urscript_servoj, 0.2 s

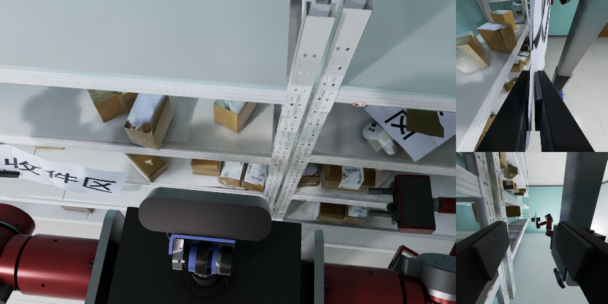R joints 120 -72 113 66 90 -118 -82, 289 -398 65, 0 99 -14, -100 0 1, 50. L joints -66 -37 40 -99 -120 108 81, 249 547 146, 19 -83 -52, -98 -17 -9, 2. Camera -93 -42 1127, 42 4 -91, 10 -100 0
servoj([2.0941, -1.2604, 1.9653, 1.1530, 1.5629, -2.0681, -1.4338]) # right
rq_move(91) # right
servoj([-1.1580, -0.6533, 0.7028, -1.7204, -2.0938, 1.8931, 1.4087]) # left
rq_move(248) # left

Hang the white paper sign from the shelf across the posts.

servoj([-1.1644, -0.6628, 0.7422, -1.7296, -2.0740, 1.8715, 1.4081]) # left
rq_move(255) # left
